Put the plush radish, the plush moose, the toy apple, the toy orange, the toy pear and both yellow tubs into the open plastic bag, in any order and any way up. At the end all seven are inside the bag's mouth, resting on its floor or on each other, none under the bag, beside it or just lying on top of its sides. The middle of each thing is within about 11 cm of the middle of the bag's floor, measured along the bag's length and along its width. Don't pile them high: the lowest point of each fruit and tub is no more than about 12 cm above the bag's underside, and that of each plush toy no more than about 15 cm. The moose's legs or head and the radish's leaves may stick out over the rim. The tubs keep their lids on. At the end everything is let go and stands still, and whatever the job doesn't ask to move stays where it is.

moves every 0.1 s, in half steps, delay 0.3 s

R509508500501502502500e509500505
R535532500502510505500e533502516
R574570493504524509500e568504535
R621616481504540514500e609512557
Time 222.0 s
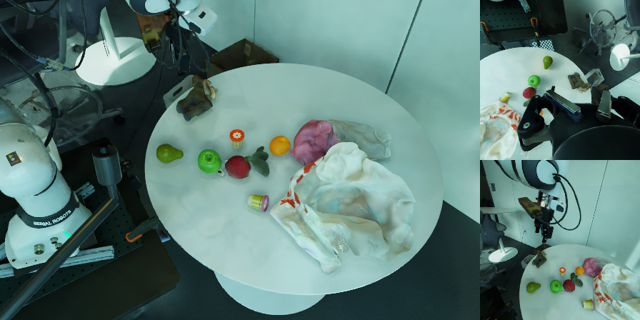C550 R458657477482596520471475592089e385557388

R659668458502552514500e643526581
R683714425495562513500e667546601
R639666443493546510500e631542582
R644682411486548504500e635558591
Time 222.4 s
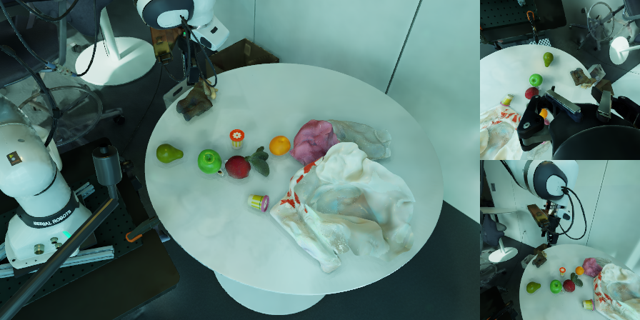C550 R471669472482595525486472595089e394559392

R651692376479550496500e632574594
R618642401482540495500e596560573
R621656359474542492500e600576578
R618652333468540488500e595586580
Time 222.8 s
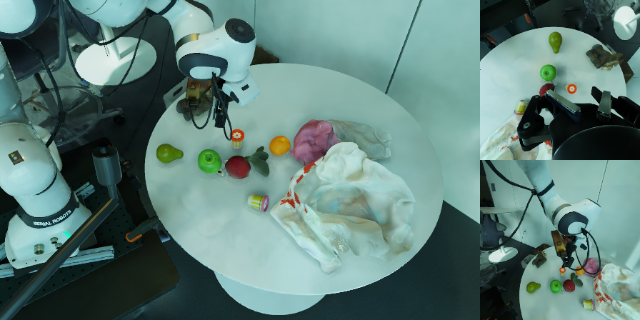C550 R492698457485596524514478597089e413565403

R618644307464540483500e590594580
R602624312464534483500e578592572
R577586363472522486500e558574555
R551546429483510490500e532548538
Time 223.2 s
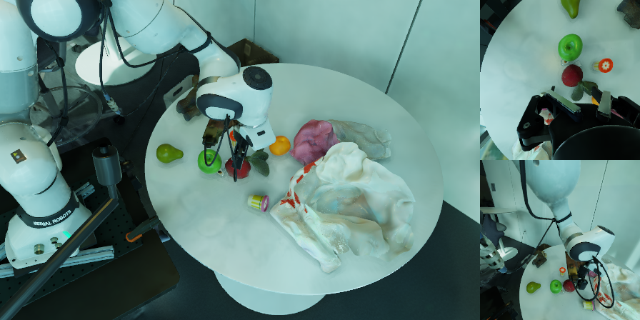C550 R508721432493599512535491593089e426575413

R532516479491504495500
R521500504
R515494509
R511494504
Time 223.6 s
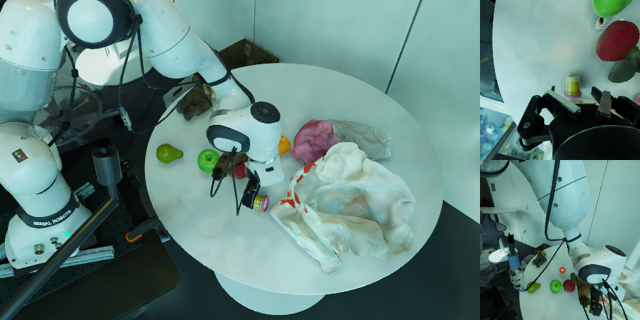C550 R515732413498600500543501590089e434583419

R509496500
R506498499
hold
hold
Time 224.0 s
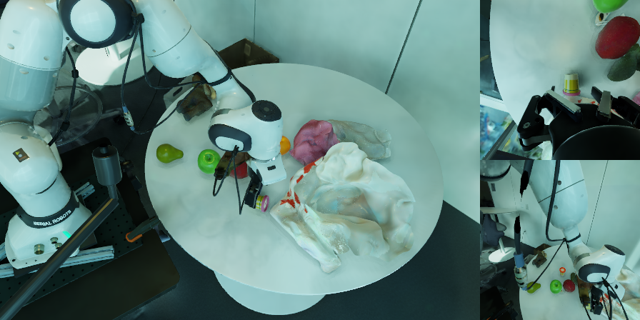C550 R517731414499600500543501590089e434584420

hold
hold
hold
hold
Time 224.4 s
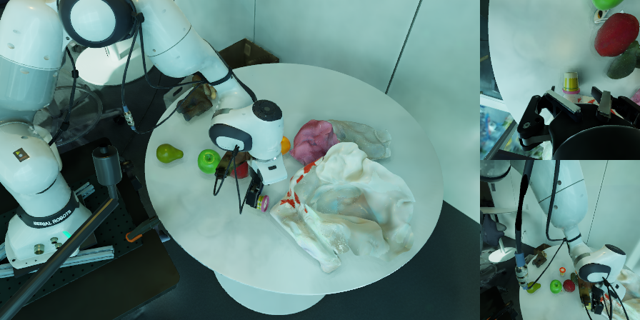C550 R517731414500600500544501590089e434584420

hold
hold
R498524505502494499500
R499548507502488499500
R501568506502488499500
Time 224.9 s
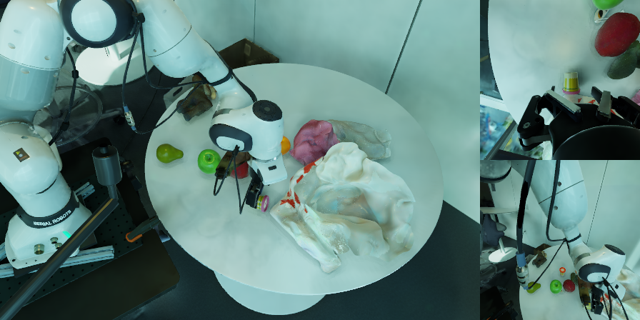C550 R517731414500600499544501590089e435585421

R505582502501490497500
R512574497500492496500
R515562493500494496500
R515538495500494496500
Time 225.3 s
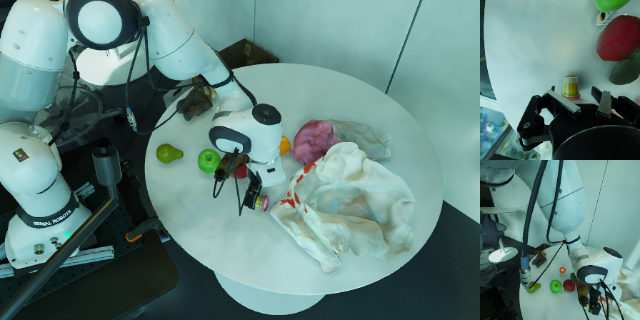C550 R515738416498600500542501591089e437588422

R516518497502496495500
R515504500502496495500
R513498501502496495500
R509498500502496495460
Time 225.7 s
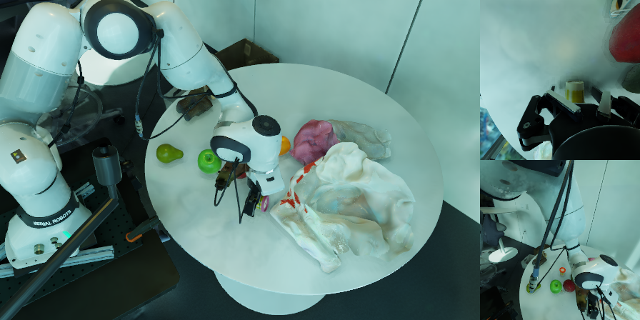C550 R516745415497600499541502591089e440593423

R508498499502496495460
R505500498502496495460
R505500498502496495460
R504500498502496495460
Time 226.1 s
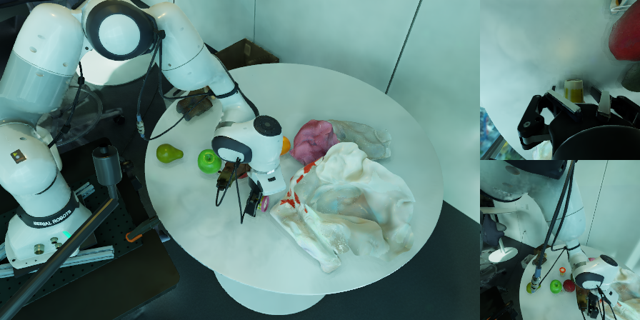C550 R516745415497600499541502591076e441593423

R499496498501496497460
R496498495501496497460
R493500494501498497460
R494472496501498497460
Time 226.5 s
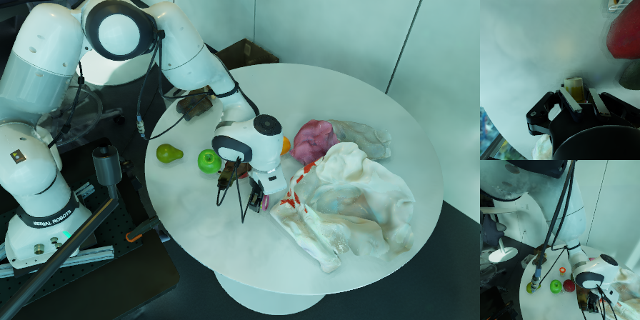C550 R518744416499600500541500591045e441593423

R496444495500498500460
R512404492500510500490
R524370489500522500490
R540364491501538502490
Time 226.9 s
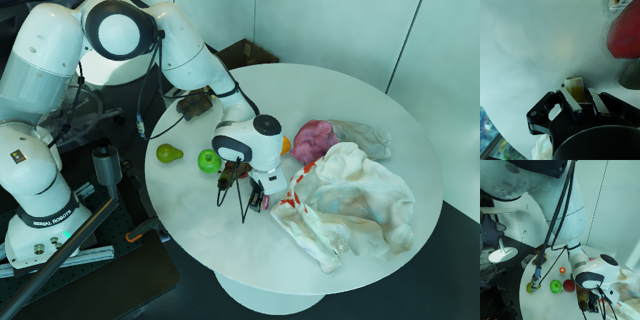C550 R518744416500600500540500592045e440592423

R551372492503546503490
R562396492502550504490
R569420487500550504490
R574442484497552503490
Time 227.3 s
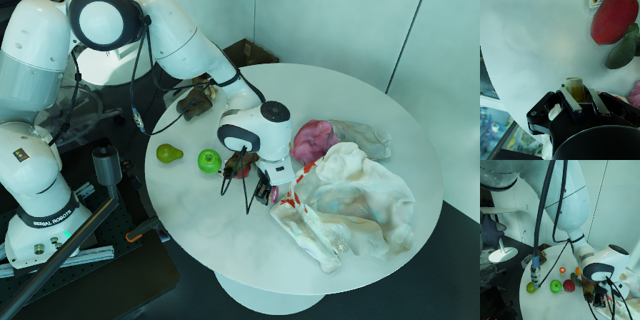C550 R526727414502600501553498585044e436587421

R579456485495552504490
R587470483495552504490
R590480482495552504490
R596490479495554504490
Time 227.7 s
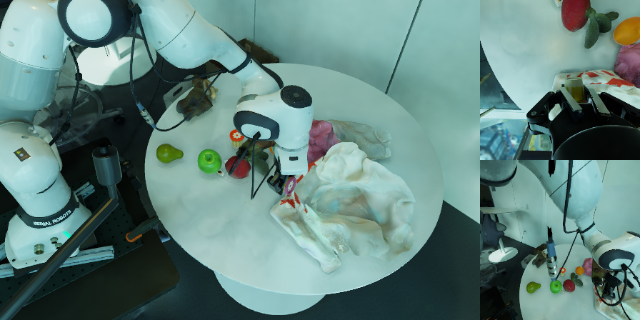C550 R537715413503600503572496569044e436586420

R600498479495554504490
R603510480497554503490
R606522483497552503490
R580522488497538503490
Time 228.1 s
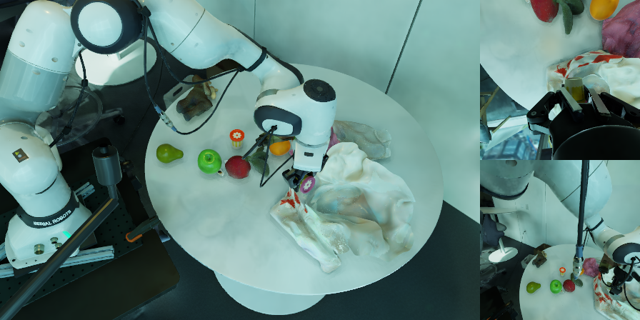C550 R550712410503600502588497548044e442592420

R575538491498536505490
R574550493500538504490
R566548497499534503490
R557566496499532503490
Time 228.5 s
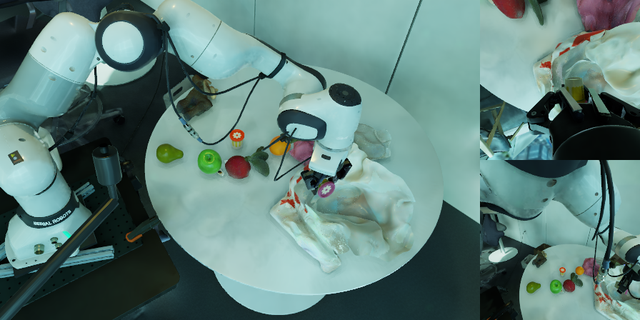C550 R562714407503600501596497528044e449603419

R546580499499530503490
R538586503502528504490
R528570505502522504490
R520560506501514502490
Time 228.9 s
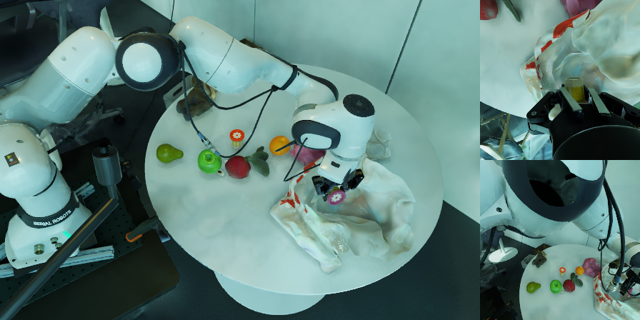C550 R569721406503600500599497515044e455612417

R514550507501508502490
R510542509
R510536509
R511530506
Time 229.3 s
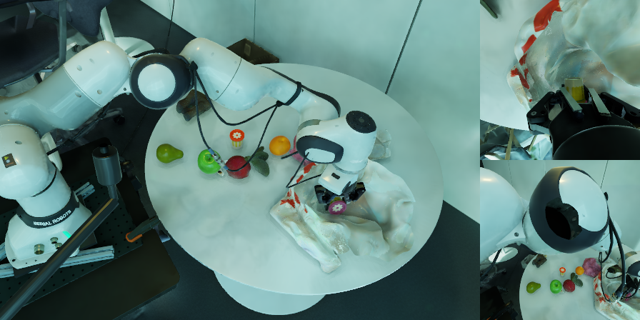C550 R572733405502600500600498505044e459623415

R511526506
R511522506
R511522506
R511520506
